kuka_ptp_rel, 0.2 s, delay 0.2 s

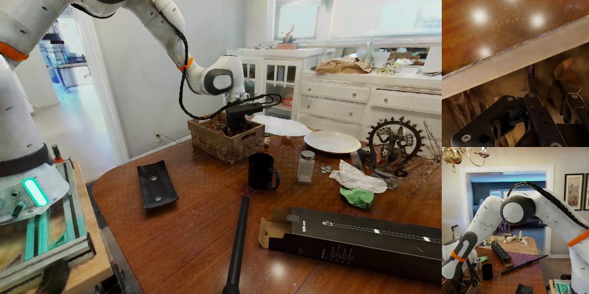R joints 7 46 -12 -99 4 146 -75, 661 -60 44, 0 -12 -99, -94 34 -4, 23. Camera 134 -689 454, 51 73 -46, 80 -59 -6

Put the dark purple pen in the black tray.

PTP_REL {A1 -0.06, A2 0.27, A3 0.03, A4 0.01, A5 0.04, A6 0.19, A7 -0.04}
GRIP(23.2)
